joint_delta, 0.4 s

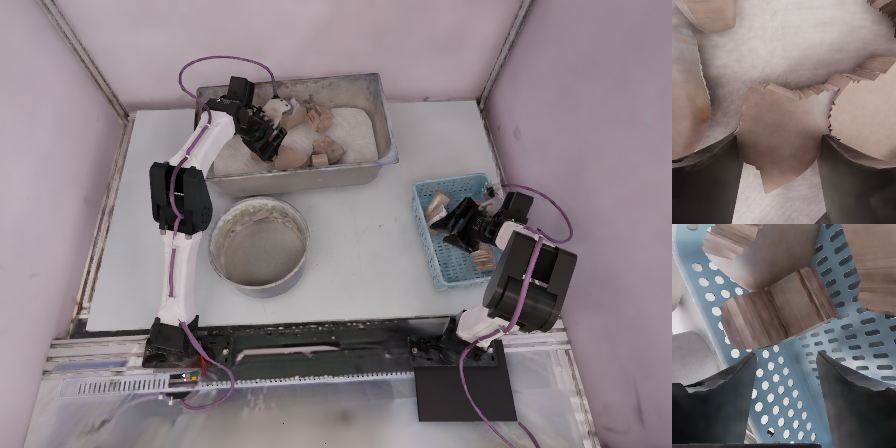R joints -25 89 37 -12 -41 16, 296 -313 52, 59 45 -67, -27 -67 -69, 55. L joints -12 141 128 -50 19 33, 541 153 76, 36 -41 -84, -76 -65 -1, 60. Camera -158 -29 966, 46 -1 -89, -1 -100 1

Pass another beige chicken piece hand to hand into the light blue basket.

R488497507481490486501 L500495496497506502490
